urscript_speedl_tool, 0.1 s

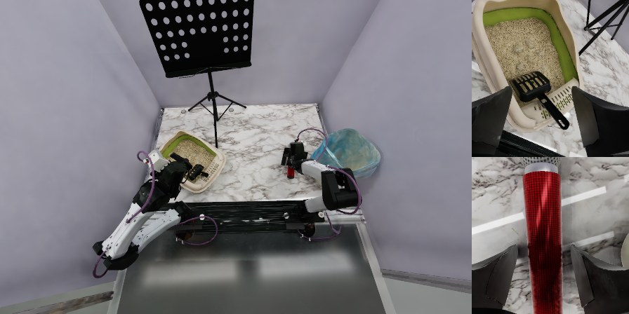R 312 941 469, 15 77 62, 98 -1 -21, 75. L -269 705 337, -27 43 86, 77 -44 46, 84. Camera 961, -2 88 47, 100 2 0

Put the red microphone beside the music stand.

speedl(in_tool([0.000, 0.000, 0.000, 0.00, 0.00, 0.00]), a=5) # right
rq_move(26) # right
speedl(in_tool([0.000, 0.000, 0.000, 0.00, 0.00, 0.00]), a=5) # left
rq_move(0) # left
